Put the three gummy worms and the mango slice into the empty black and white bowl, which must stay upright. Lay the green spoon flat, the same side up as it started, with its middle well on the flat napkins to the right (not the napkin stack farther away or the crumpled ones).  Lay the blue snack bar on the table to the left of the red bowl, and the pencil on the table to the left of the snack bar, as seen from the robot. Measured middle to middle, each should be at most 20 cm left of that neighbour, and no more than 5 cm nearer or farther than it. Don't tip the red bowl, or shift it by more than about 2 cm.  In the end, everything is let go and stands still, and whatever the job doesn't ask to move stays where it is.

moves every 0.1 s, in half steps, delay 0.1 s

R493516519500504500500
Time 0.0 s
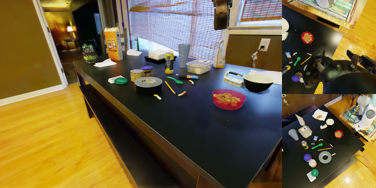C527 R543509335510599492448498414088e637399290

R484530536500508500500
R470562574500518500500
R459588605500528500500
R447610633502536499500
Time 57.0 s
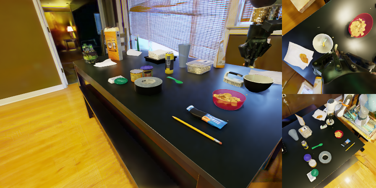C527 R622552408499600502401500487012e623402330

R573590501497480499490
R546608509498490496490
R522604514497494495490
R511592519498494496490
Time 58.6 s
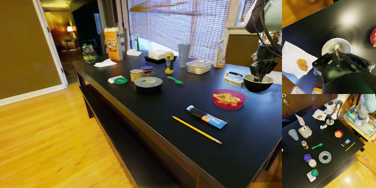C527 R635573408499600500403499476012e620413350

hold
R499496498
R499494498
R499494498
R499494498
R499494498
R499494498
R499494498
R499494498
R499494498500500500520
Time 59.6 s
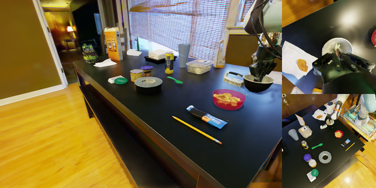C527 R635574408499600500403500476012e620413350

R498494496500500500520
R500476496500500500520
R499458494499500498511
R506426499
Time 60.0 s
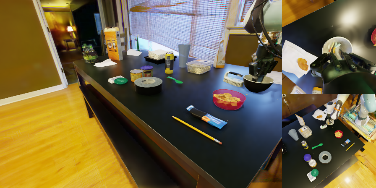C527 R635573409499600501403500476031e620412349

R511400504497496499500
R527398520496490502500
R545408534496486502500
R575446562496474500532
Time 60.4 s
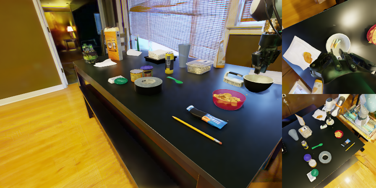C527 R638561413500600502404500473032e622408341

R601480588495462498532
R618522606494450496540
R628554617493446494540
R619586621491450495536
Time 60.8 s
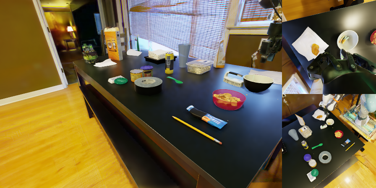C527 R652553423499600504410501456056e626408342

R608606622490458498527
R586616608491472500519
R570618593491486500510
R545608567494494501500
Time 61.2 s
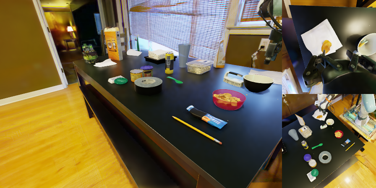C527 R668562438500600503420502440087e631419357

R525596548494496501500
R509570533
R502546523
R500530518
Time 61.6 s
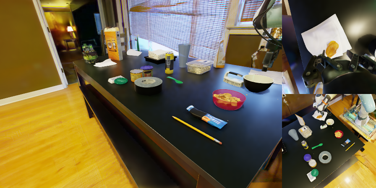C527 R673573443501600501421501439088e633428366

R500520513
R501518511
R500520509
R498520505
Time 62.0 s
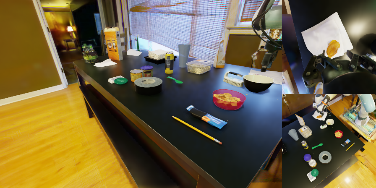C527 R673574444501600501421501439088e633430367

R499516503
R499510503
hold
hold
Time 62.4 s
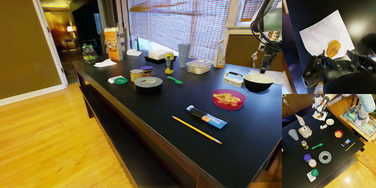C527 R673577445500600500421500438088e634432369

R500494500
R499496498
R500496496
R498496496
R498496496
R498496496
R498496496
R498496496
R503514496
R506532499501498502500
R508544498
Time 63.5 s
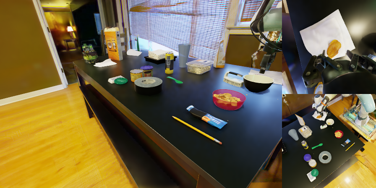C527 R673577445500600500421500438088e634433369

R509554500
R510550507
R509542514
R508530518
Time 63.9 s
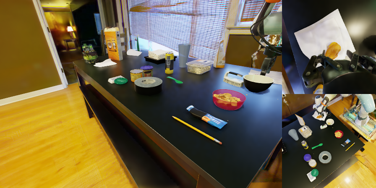C527 R673582443498600498422497438088e636435370

R508522518505498496500
R508516518505498496500
R508514518505498496500
R508514516505500496494
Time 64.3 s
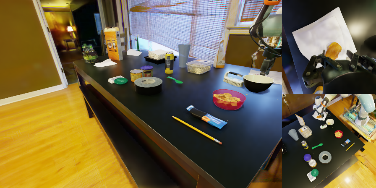C527 R673583443498600498422497437088e636436371

R508514516505500496494
R506514513503500496489
R504512509501500497494
R502506508502500499488
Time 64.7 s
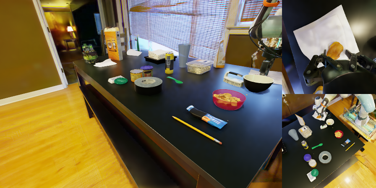C527 R673585445499600500422499437078e636437372

R500502504500500500494
R499498503500500500460
R497502499500500500460
R497504495498502501460
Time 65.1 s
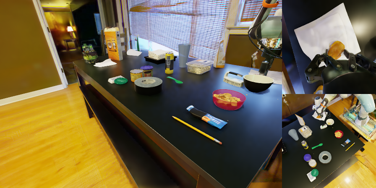C527 R673584446500600501422500437067e636438372

R499506494498502501460
R499504494498502501460
R499504494498500501460
R499504494
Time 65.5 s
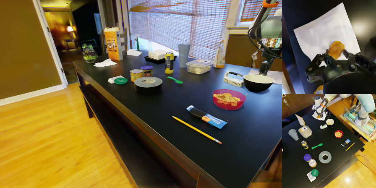C527 R673585447500600501422500437065e636437372

R499504494
R499504494
R499504494
R499504494
R499504494
R499504494
R499504494
R499504494
R497480495
R497456493
R477418471494500496490
R459380451489498492490
R430352416477498480490
R403340387467496471490
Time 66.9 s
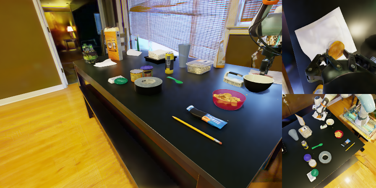C527 R672580444501600497423499437065e632434370

R383348363458496462490
R376364348454496458490
R381390346459494460490
R391408348465492463490
